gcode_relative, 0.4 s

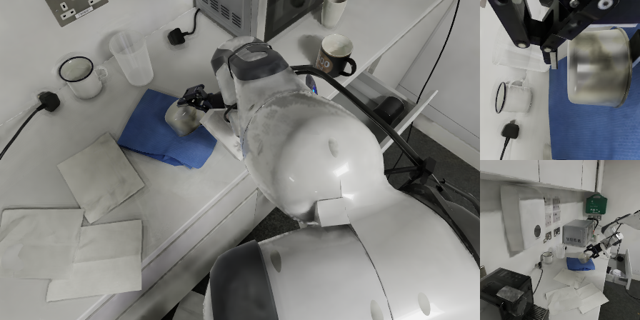R 651 -86 82, 62 54 -57, -44 -37 -82, 72. Camera 173 38 741, 40 -23 -89, -49 -87 0

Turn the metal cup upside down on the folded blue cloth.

G91 G1 X-21.8 Y-18.9 Z-5.3 A0.0 B0.0 C0.0 S72.5
